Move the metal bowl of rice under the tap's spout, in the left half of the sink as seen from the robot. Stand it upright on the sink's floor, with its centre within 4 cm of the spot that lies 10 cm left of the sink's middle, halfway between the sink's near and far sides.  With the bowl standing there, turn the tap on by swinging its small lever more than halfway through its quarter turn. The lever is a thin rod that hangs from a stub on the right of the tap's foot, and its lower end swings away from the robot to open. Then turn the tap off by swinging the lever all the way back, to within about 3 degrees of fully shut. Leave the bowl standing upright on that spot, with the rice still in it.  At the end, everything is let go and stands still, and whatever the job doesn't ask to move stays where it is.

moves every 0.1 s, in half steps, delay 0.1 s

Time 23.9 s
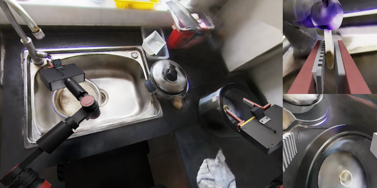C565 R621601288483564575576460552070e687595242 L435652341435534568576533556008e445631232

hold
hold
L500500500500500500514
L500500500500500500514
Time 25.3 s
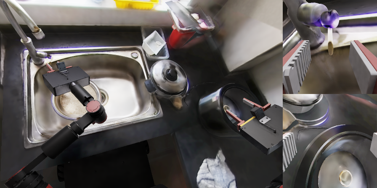C565 R621601288483564575576460552070e687595242 L443646334435534568576531557043e448633229

L516486488500500500506
L505496497e510504492
Le510504494
hold
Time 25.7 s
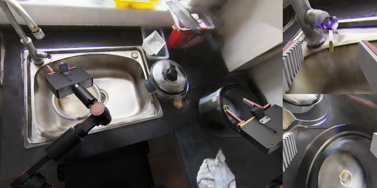C565 R621601288483564575576460552070e687595242 L445644332435534568576531557050e450633228

hold
hold
hold
hold
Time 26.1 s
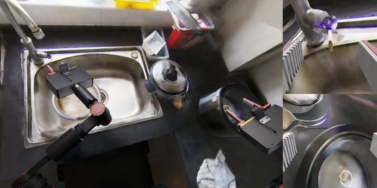C565 R621601288483564575576460552070e687595242 L445644332435533568576531557050e450633228

hold
hold
hold
hold
